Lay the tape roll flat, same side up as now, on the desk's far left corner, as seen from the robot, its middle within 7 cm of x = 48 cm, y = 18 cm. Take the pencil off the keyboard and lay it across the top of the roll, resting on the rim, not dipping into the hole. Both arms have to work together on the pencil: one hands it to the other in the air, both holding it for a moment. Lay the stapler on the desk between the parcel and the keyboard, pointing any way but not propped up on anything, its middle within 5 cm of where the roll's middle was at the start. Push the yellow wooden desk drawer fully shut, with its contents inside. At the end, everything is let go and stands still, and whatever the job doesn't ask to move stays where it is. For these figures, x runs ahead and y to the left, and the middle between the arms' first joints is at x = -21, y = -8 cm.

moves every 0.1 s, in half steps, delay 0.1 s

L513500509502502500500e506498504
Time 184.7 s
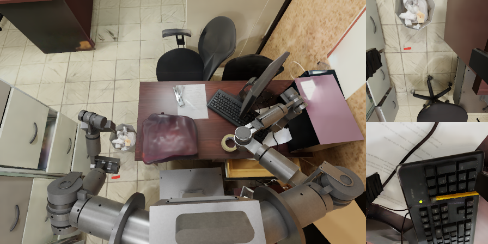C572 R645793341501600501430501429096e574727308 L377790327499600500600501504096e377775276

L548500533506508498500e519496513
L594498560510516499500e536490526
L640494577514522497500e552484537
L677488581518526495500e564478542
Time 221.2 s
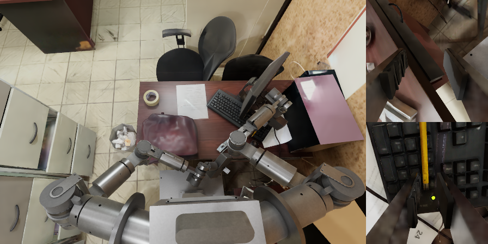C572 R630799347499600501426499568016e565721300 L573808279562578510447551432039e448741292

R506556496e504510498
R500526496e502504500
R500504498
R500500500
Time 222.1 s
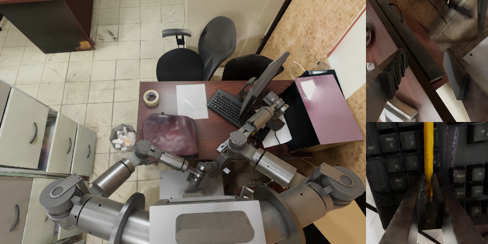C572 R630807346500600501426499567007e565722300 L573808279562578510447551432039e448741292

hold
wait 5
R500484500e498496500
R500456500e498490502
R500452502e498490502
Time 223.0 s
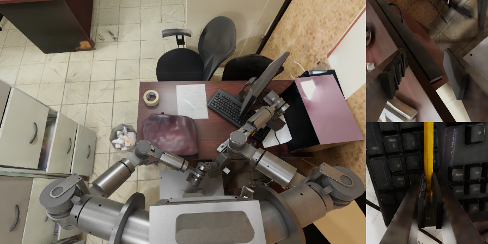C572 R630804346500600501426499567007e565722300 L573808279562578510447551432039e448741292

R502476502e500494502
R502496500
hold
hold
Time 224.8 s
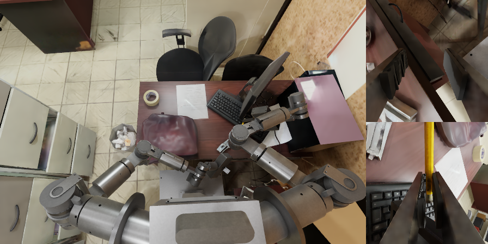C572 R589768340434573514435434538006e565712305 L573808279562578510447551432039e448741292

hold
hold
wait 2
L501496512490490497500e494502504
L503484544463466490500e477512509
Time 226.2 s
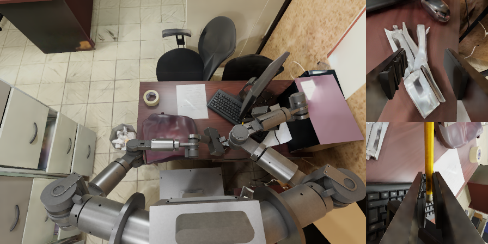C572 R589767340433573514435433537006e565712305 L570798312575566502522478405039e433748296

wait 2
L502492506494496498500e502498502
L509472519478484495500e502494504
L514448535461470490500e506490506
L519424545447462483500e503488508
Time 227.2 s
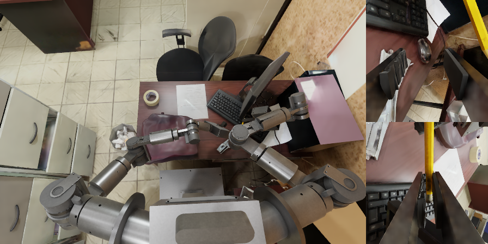C572 R589767340433573514435433537006e565712305 L575774326586551499544424452039e434745298

L508434533451478485500e506490506
L505458518473486490500e502494504
L502486506492496498500e500498502
hold
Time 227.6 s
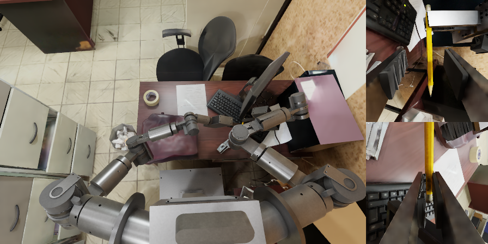C572 R589767340433573514435433537006e565712305 L577763332591542498541410484039e435743299

hold
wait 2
L522508497498496500500e521496489
L559522492496492504500e560482474
L563522484498492506500e566478470
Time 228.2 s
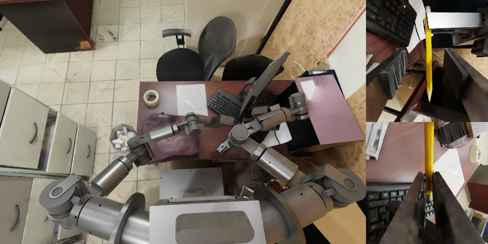C572 R589767340433573514435433537006e565712305 L581764332590543500542410486039e438742298

L531506488e531490484
L504500496
hold
hold
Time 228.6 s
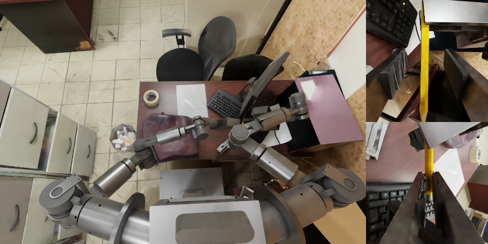C572 R589767340433573514435433537006e565712305 L586766331590544502544411487039e445740295

hold
L500502500498500500460
L500502500498500500460
L500500500500500500487
L500500500500500500494
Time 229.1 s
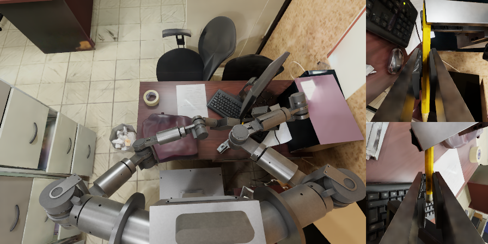C572 R589767340433573514435433537007e565712305 L586766331590544502544411487006e445740295

L500500500500500500494
L500500500500500500494
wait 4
R500500500500500500534
R500500500500500500534
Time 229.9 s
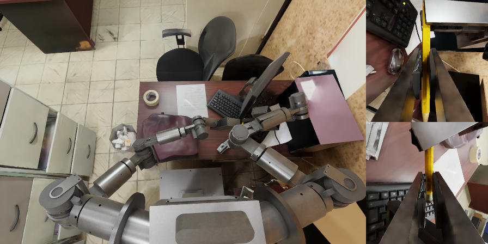C572 R589767340433573514435433537017e565712305 L586766331590544502544411487006e445740295

R500500500500500500512
hold
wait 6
L494504508502500502495e496500504
L470518530508500506494e483502511
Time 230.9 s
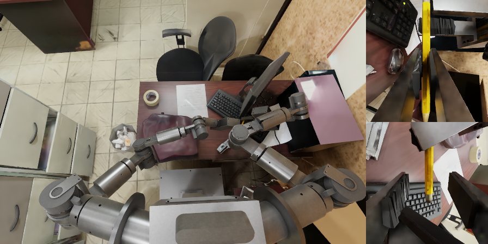C572 R589767340433573514435433537040e565712305 L586766331590545502544411487006e444740295

L438536562513502511495e465508522
L406550588519502515495e448510529
L375558608523504519495e432512536
L348564621526506526494e419510539
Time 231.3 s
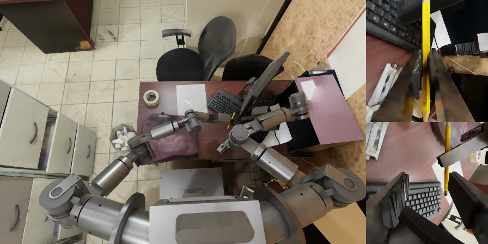C572 R589767340433573514435433537040e565712305 L570775346585553506553419475006e436741300

L324562627528506528495e407508538
L302558626528508530494e396508536
L284552621526510532495e390504531
L273544610524512532495e386500525
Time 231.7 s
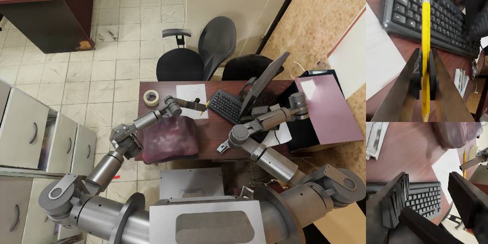C572 R589767340433573514435433537040e565712305 L529789373571569513566440455006e415743308

L268534598522512531495e383498519
L273524580518512529495e389496511
L282516563516512527494e394494503
L299508546512512525495e404492500
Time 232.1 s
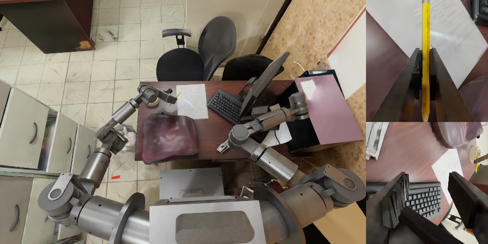C572 R589767340433573514435433537040e565712305 L479796392555581519572465440006e392742312

L322502533509510523495e418490497
L358496521507508516495e434492494
L397496514505506512495e450494493
L439498506503504508495e472496496
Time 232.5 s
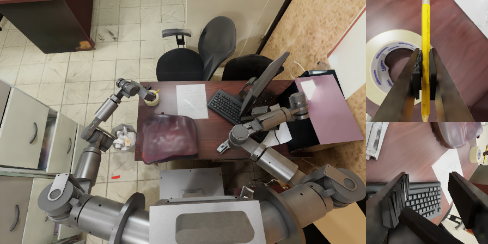C572 R589767340433573514435433537040e565712305 L444796398544588520571480432006e375741311

L478498503e490498497
hold
hold
hold
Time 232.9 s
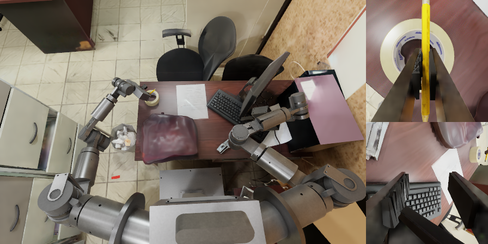C572 R589767340433573514435433537040e565712305 L439796398542589521571483431006e372740311

hold
L502512500
L502524502
L500528502
L500528500
L502516500
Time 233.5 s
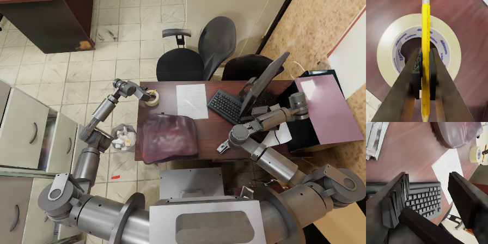C572 R589767340433573514435433537040e565712305 L439801399542589521571483431006e373741310

L502514500
L502522500
L500518500
L500510500
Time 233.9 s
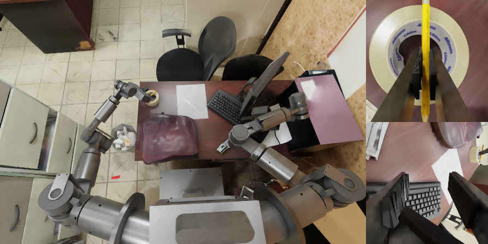C572 R589767340433573514435433537040e565712305 L439805399542589521571483431006e374742310

L502506500500500500521
L502502498500500500521
L500500500500500500506
hold
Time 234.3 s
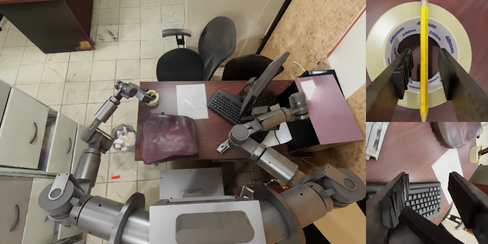C572 R589767340433573514435433537040e565712305 L439806399542589521571483431026e374743310

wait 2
L494490496
L490478493
L490482497
L492482500500498500508
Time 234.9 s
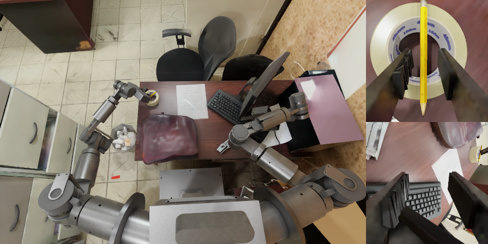C572 R589767340433573514435433537040e565712305 L438803398542589521570483431026e373742309

L492476498500498500508
L494480498
L496480500500500498512
L494474500500500498512
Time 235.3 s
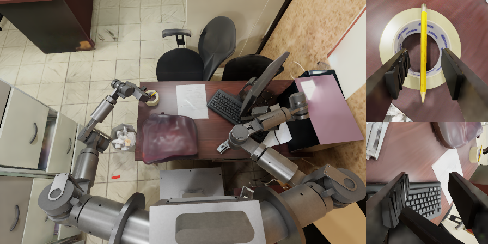C572 R589767340433573514435433537040e565712305 L437799397542588521571483432038e370741309

L494478500
L496480500500500500512
L494476498500500500512
L496478498
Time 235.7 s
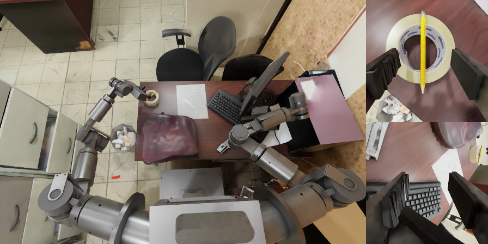C572 R589767340433573514435433537040e565712305 L436794397542588521570483431056e369740310

L496478500500500500512
L494474500500500500512
L496480500
L496480498500498500510
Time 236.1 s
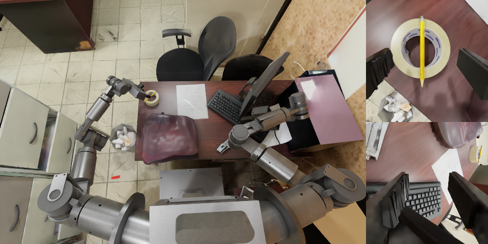C572 R589767340433573514435433537040e565712305 L435789397542588521570483431069e367738310

L494474498500498500510
L494482500
L498494502
hold
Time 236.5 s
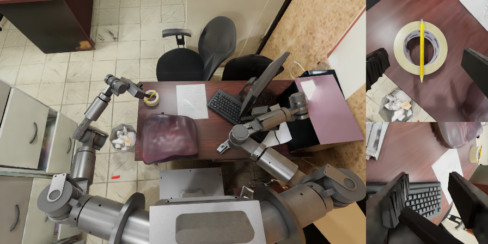C572 R589767340433573514435433537040e565712305 L434785396542588521571483432078e366737311

hold
hold
hold
hold
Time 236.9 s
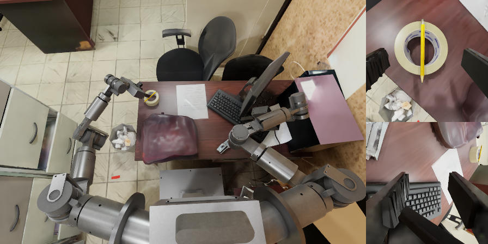C572 R589767340433573514435433537040e565712305 L434785396542588521571483432078e366737311

hold
hold
hold
hold
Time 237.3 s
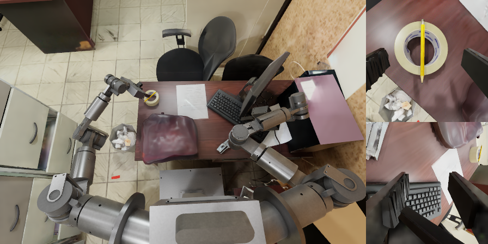C572 R589767340433573514435433537040e565712305 L434785396542588521571483432078e366737311

hold
hold
hold
hold
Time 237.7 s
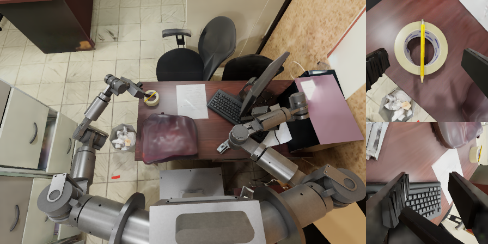C572 R589767340433573514435433537040e565712305 L434785396542588521571483432078e366737311

done
